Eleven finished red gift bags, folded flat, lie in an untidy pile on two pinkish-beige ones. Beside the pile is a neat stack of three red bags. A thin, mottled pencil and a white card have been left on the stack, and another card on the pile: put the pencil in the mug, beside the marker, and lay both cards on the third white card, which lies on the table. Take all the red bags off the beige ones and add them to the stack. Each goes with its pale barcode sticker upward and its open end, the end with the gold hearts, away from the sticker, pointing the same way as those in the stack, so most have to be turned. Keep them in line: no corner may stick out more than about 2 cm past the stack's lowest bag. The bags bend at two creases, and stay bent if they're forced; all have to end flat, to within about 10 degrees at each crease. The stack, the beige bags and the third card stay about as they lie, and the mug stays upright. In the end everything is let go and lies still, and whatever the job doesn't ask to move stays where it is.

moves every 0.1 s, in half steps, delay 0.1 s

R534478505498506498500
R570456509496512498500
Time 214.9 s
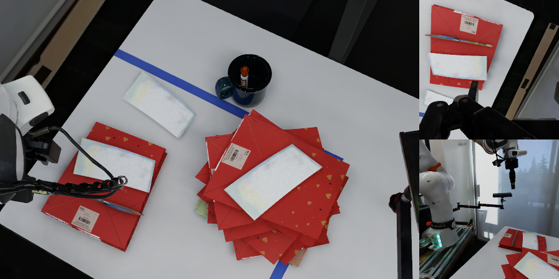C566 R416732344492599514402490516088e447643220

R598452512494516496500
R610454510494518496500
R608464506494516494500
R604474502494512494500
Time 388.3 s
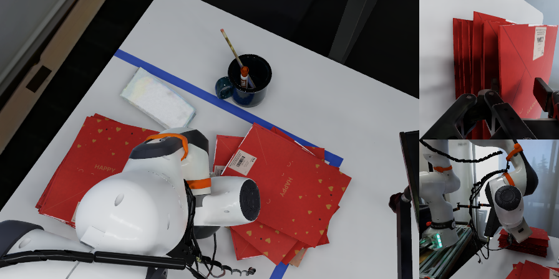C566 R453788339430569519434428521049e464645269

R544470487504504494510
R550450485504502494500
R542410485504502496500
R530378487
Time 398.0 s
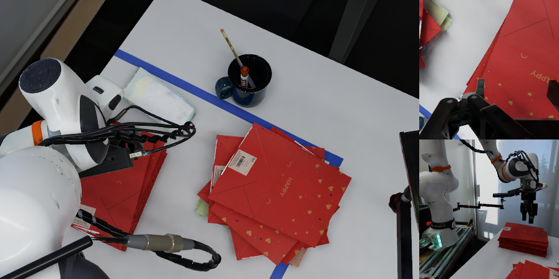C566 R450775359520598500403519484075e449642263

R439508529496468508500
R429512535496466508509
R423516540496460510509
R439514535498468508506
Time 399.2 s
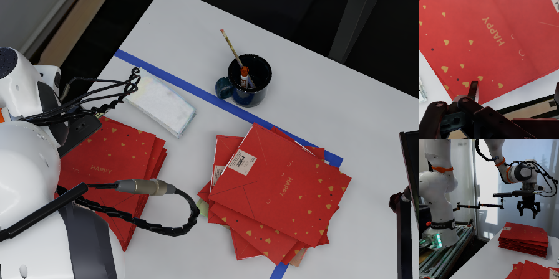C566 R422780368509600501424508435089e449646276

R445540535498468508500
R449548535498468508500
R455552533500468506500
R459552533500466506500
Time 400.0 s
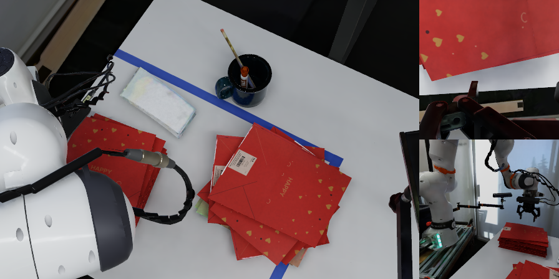C566 R410790372502600499446500416089e450653288

R488534518502484502500
R490532518502486502500
R492530518504486502500
R492530518504486500500
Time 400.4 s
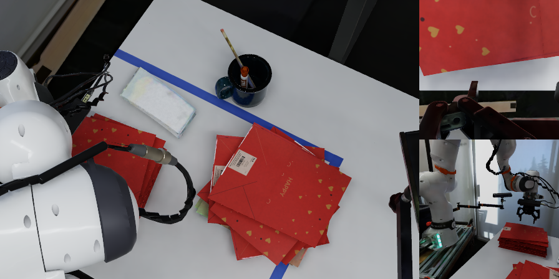C566 R409794372500600498452499412089e451655291

R494530518504486500500
R496524518502490500500
R496518518504494500500
R498512518
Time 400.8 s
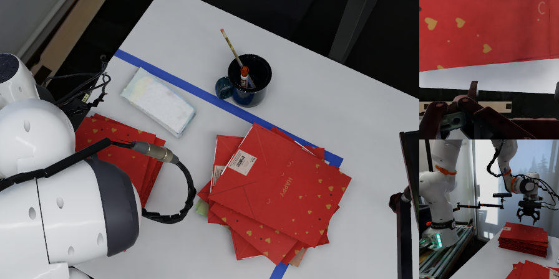C566 R408797373500600498456498410089e451657293

R500510516
R500510514
R500510514
R500510512
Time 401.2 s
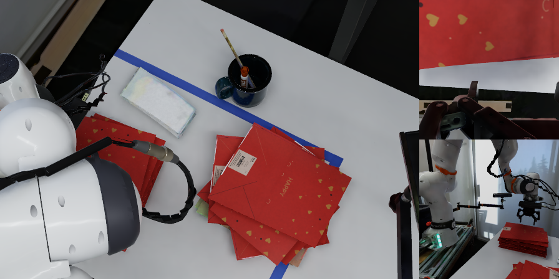C566 R408797373500600499458499409089e451657294

R500508508
R500504506
hold
hold
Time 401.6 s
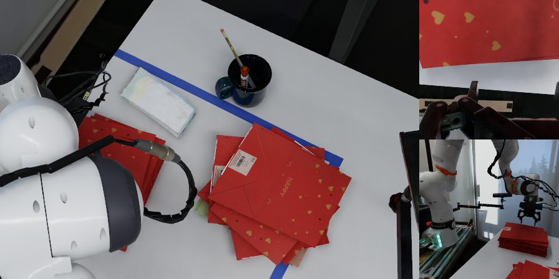C566 R408798375500600500459500409089e451658295

hold
hold
hold
hold
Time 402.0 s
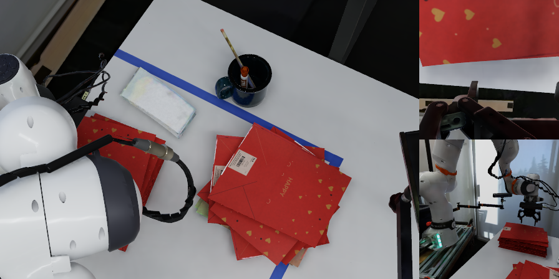C566 R408798375500600500458500409089e451658295

hold
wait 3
R518492490
R534486481
R549486473
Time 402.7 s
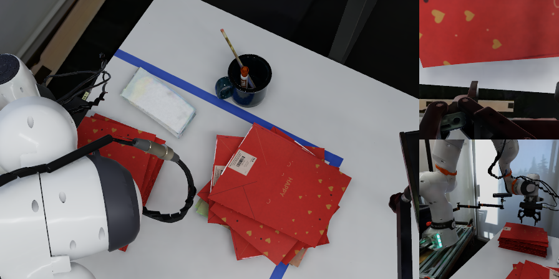C566 R408798375500600500457500410089e451658295

R561486467
R547488469
R530490475
R506478484500494502500
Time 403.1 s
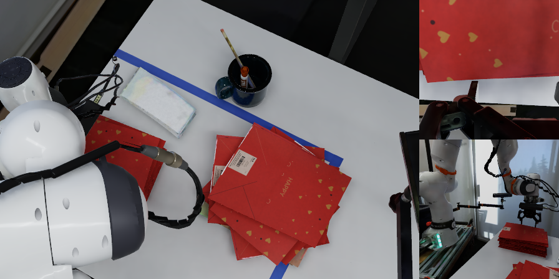C566 R415798373501600500456501410089e453656293

R490466490500494504500
R486428492498494504500
R488392492498496504500
R496404488
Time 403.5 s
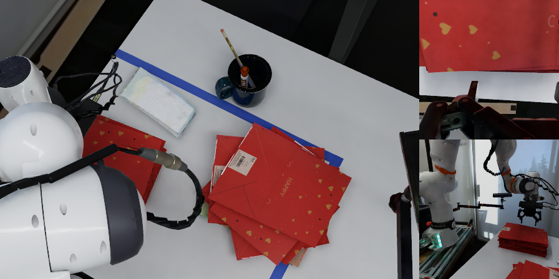C566 R414794373500600501456501410089e453655290

R504430486
R506464482496494500500
R504488478494494502500
R504498478492496502500
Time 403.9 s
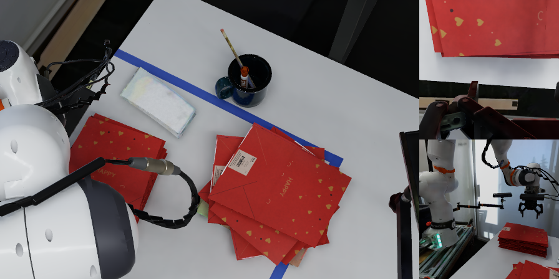C566 R414784374501600502457502410089e451651284

R504498482494496502500
R502494490
R500492496
R498494498
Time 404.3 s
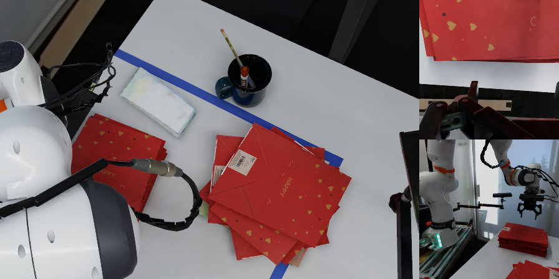C566 R414784372500600499458499409089e452650284

R498496500
hold
hold
hold
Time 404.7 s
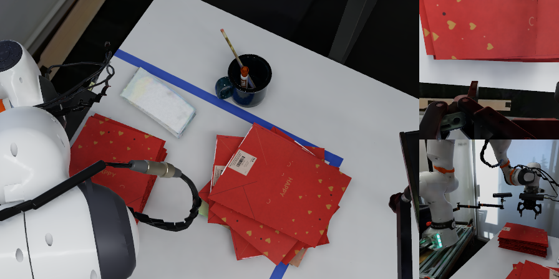C566 R414784372500600500458500409089e452650282

hold
R528488495502510496500
R554476491504520492500
R572468489504526488500
R588468484506532486493
R594472480506534486494
R594478478506534486495
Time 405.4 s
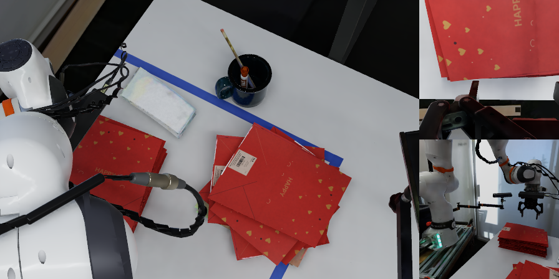C566 R424780371504600500449502414084e452647278

R596484478506534484500
R598486478506534484500
R596488480506532484500
R600490482508532482493
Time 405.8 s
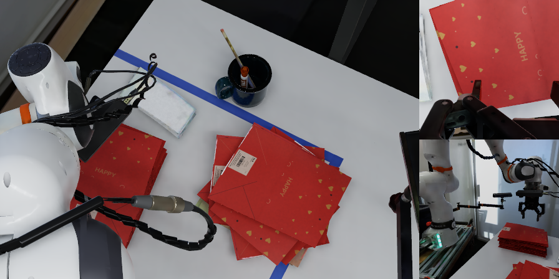C566 R437778368510600501436507423082e451645272

R602492482508532482493
R598492484508532482495
R598494484508532482500
R600494484508532482500
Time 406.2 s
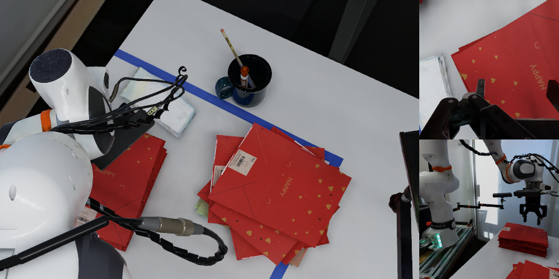C566 R452777365516599500426513434074e452643268

R596494484506532482500
R598494484506532482494
R598496484506532482494
R596496484508530482495
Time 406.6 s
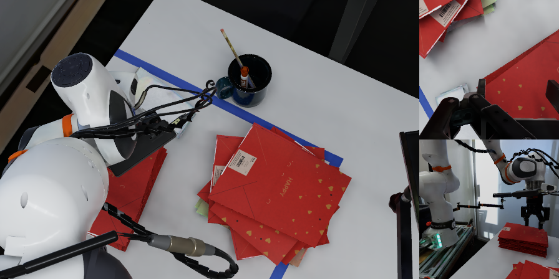C566 R466776362523597499418519446071e453643266

R598498484508530482500
R598498484508532482500
R594498484506530482500
R596498484506530482493
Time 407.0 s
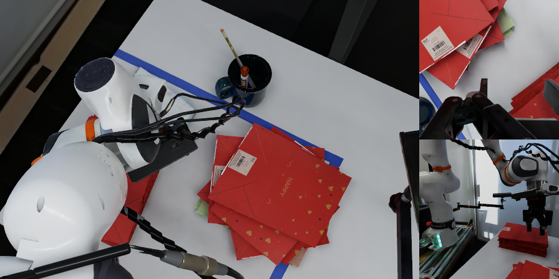C566 R480776359529596497412526460068e455643265

R596498484506530482494
R596500488506530482500
R598502488506530482500
R598502490506532482500
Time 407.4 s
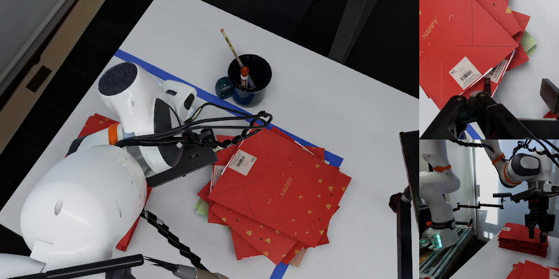C566 R494775355535593494409532474062e457643265

R596504494506530482500
R598508496506530482500
R600512498506530482500
R600516500506530484500
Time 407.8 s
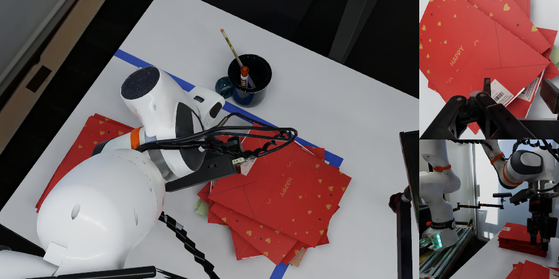C566 R507774351540591490409539489062e459643265

R602518500504530484500
R604518500504530482500
R602520500504530482500
R602522500504530482500
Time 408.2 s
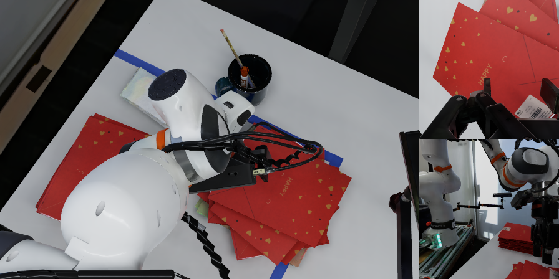C566 R521774347544589486411545504062e463644267

R604522498504530482500
R604522498504530482500
R606524496504530482500
R606526494504530482500
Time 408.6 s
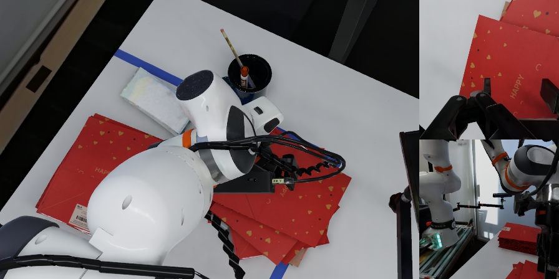C566 R536775343547586480416551520062e468646270

R604526494502530482500
R604530490502530482500
R606532488502530480500
R602534488502528480500
